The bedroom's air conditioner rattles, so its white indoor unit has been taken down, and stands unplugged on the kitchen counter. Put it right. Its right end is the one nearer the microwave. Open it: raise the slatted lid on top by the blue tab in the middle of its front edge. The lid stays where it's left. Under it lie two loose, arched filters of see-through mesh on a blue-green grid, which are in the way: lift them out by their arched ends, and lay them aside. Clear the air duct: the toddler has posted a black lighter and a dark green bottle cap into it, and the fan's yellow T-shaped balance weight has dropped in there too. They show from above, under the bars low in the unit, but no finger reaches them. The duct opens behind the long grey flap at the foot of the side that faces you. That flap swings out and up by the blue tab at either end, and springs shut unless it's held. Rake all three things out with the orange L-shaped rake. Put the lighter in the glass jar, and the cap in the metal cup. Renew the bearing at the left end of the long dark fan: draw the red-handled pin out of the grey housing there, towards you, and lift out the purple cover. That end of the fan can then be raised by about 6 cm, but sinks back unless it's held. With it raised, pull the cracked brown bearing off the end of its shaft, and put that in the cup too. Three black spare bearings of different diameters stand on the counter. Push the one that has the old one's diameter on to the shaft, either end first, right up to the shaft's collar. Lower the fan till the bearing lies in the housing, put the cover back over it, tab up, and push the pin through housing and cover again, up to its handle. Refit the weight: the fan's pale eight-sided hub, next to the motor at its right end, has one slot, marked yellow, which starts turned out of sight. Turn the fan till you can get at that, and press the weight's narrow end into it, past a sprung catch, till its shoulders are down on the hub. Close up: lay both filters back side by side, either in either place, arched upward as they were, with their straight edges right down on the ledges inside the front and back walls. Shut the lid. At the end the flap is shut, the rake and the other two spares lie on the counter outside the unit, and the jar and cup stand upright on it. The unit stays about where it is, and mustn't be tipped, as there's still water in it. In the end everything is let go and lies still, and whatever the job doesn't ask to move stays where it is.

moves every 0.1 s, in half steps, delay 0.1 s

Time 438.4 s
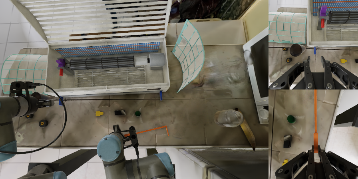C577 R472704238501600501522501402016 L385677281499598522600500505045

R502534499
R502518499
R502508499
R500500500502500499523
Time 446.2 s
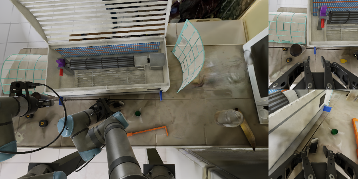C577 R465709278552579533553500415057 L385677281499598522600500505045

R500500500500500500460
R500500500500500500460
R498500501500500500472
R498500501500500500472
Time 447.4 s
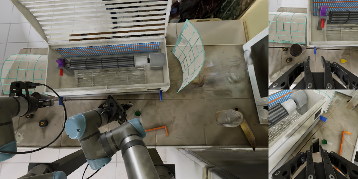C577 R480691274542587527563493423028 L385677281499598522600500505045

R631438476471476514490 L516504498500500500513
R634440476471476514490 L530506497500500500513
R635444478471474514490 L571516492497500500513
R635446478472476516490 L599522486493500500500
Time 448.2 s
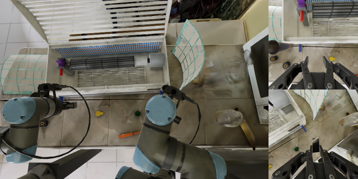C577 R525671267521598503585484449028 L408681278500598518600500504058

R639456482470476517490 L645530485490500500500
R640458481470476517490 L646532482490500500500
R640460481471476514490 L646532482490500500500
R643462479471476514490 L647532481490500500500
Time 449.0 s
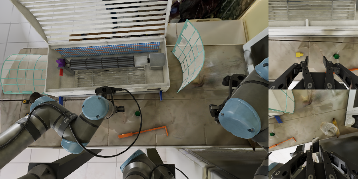C577 R580656259505595468598490486028 L465693272500600506600500505058

R627514481472478516490 L633528482491500502500
R613530484475480513490 L617526483493500500500
R574532490482484509490 L581520488
R551522492488490507490 L556514491497502500500
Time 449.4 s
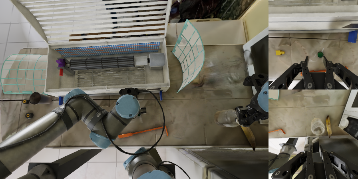C577 R603658256502588453600498501028 L488698270500600502600500505058

R520510497494496502490 L524508495
R509506498 L512504496
hold
hold
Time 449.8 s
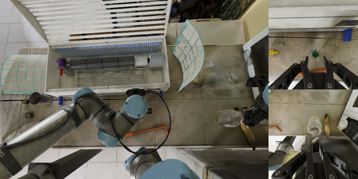C577 R607660256502586450600500504027 L493699269500600501600500504058

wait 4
R499510508
R499522518
R498542524
R498552524
R497554520
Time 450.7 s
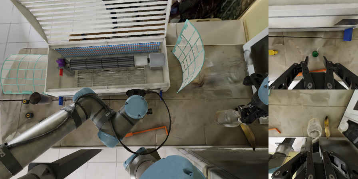C577 R607665259502586450600500504028 L493699269500600501600500504058

R497550517
R498542511
R498536511
R499522506
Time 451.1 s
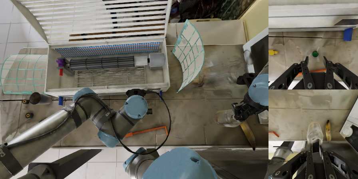C577 R607673261502586450600500504028 L493699269500600501600500504058

R500510503
R500502500501500502514
R500502500501500502514
R500502500501500502514
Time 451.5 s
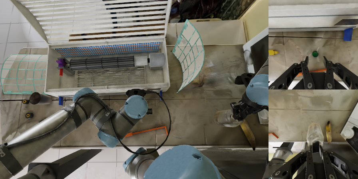C577 R607675262502586450600500504028 L493699269500600501600500504058

R500500500500500500508
hold
hold
hold
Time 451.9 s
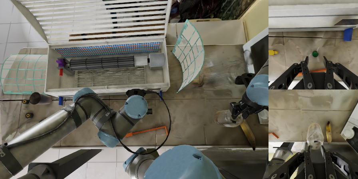C577 R607675262502587450600500504041 L493699269500600501600500504058

hold
L500514500
L500530500
L502548499
L502556499
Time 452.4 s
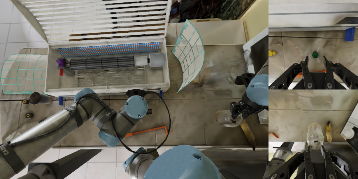C577 R607675262502587450600500504041 L493702269500600501600500504058

L500550500
L500540500
L499520498
L499510498
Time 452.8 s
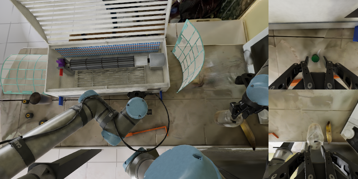C577 R607675262502587450600500504041 L494710269500600501600500504058

L499500498498498501460
L500500500500498500460
L500500500500500500460
L498500501500500500460
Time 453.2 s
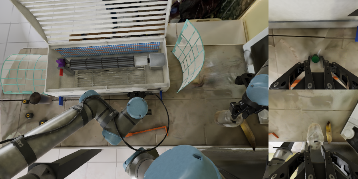C577 R607675262502587450600500504041 L494711269500600500600500505036

L498500501498500501470
L498500501498500501470
L501500502500500500470
hold
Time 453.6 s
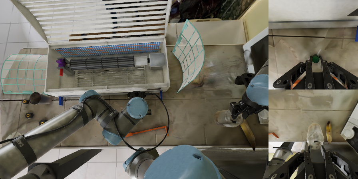C577 R607675262502587450600500504041 L494711269499600500600501504030

hold
hold
R500484500 L498486501
R500468500 L498472501
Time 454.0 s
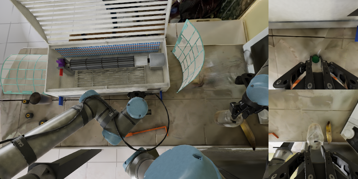C577 R607675262502587450600500504041 L494711269499600500600501505030

R480434503504506499540 L480456503
R460414502509514496540 L459454505
R412416508518526494540 L414458508
R380436509521532492533 L387464511
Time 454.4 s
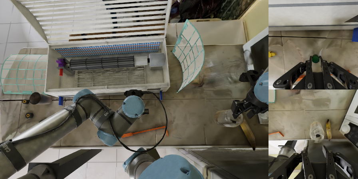C577 R602663262500588453600499498060 L489704269499600500600501505030

R352462512524536492521 L365464512
R350476509523538491509 L363462514
R346490509524538492500 L359462512
R347494511526536491500 L358464513
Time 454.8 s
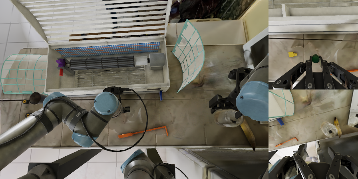C577 R576656264496594467597495476087 L465698271499600500600501505030

R347502511524536492500 L359466512
R347508511524536492500 L359464514
R348518510524538492500 L359464512
R351524510526536491500 L359464512
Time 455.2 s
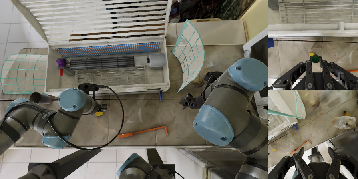C577 R548656266496598483588496453087 L439692274500600500600500505030

R370538509521534492500 L359466512
R389550507520530493500 L358466513
R426548505514522495500 L359466512
R452536503510516497500 L359464512
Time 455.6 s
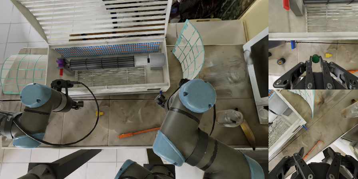C577 R527662268499600496578498437087 L417686276500600500600500505030

R481518501504506499500 L359464512
R493508500 L358466513
L359466512
L361466510
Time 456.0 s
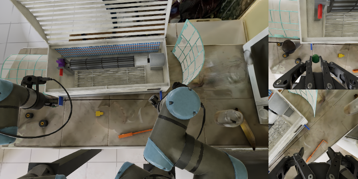C577 R521666268500600500574500432087 L387679278500600500600500505030

L375468513
L388472510
L423480507
L448486504
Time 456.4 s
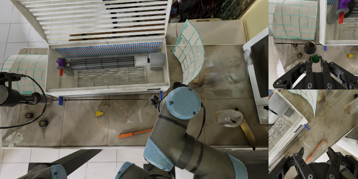C577 R522666268500600500574500432087 L367675280500600500600500505030

L480492503
L491496502
hold
hold
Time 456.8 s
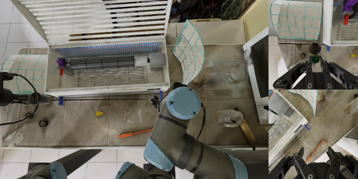C577 R521666268500600500574500432087 L361673281500600500600500505030

hold
L499512513
L497524527
L499544536
L498554534
L500554520
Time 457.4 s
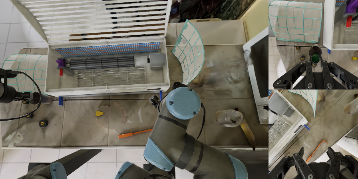C577 R521666268500600500574500432087 L361678285500600500600500505030

L500544507
L502522499
L502510499
L502502499500500500514
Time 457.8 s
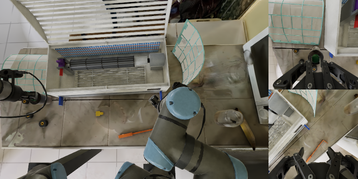C577 R521666268500600500574500432087 L361685287500600500600500505030

L500502500500500500510
L500500500500500500510
L500500500500500500506
hold
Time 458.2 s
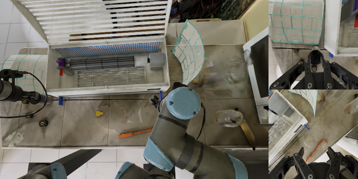C577 R521666268500600500574500432087 L361685287500600500600500505041

hold
hold
hold
L500484500
L500468500
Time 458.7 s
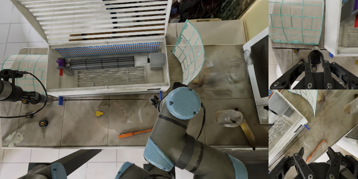C577 R521666268500600500574500432087 L361685287500600500600500505040

L515448517
L530440530503500500500
L563448565507500500500
L584466584509500498500
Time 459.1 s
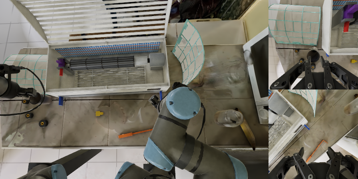C577 R521666268500600500574500432087 L364676291499600501600501505040

L604482604509500498500
L605488606508500501500
L597494598508500501500
L586496586508500501500
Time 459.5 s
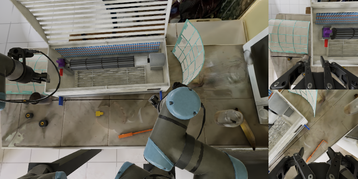C577 R521666268500600500574500432087 L382672308499600507600500505040

L559500561
L541500542
L516502518
L508502507
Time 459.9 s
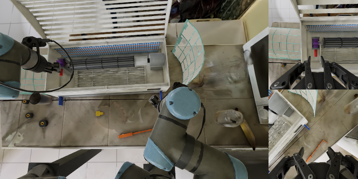C577 R521666268500600500574500432087 L393672319499600510600500505040

hold
hold
L500516500
L500530503
L500548503
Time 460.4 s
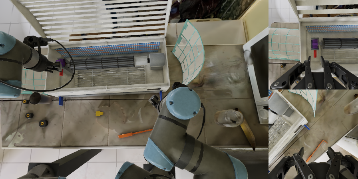C577 R521666268500600500574500432087 L393673320499600510600500505040

L499554506
L500552503
L500544503
L498524501
